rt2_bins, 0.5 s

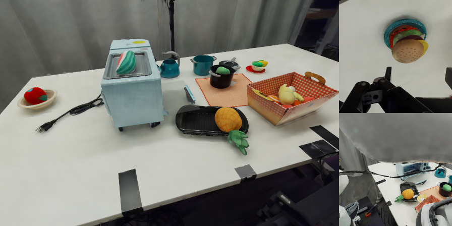R 301 -430 136, 44 -23 -87, 50 86 3, 79. Camera 147 393 434, 73 -28 -63, -39 -92 -4

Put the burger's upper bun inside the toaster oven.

0 128 129 129 129 128 128 28
